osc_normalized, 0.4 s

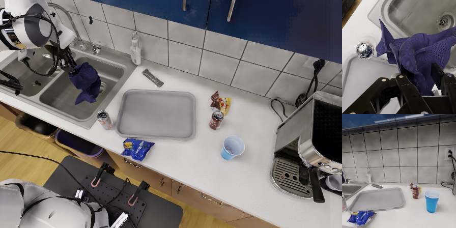R 459 287 449, 12 6 -99, 75 65 13, 39. Camera 86 -300 1003, 49 21 -84, 39 -92 0

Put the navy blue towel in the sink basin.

[0.126, 0.251, -0.111, 0.007, -0.024, 0.103, 1.00]
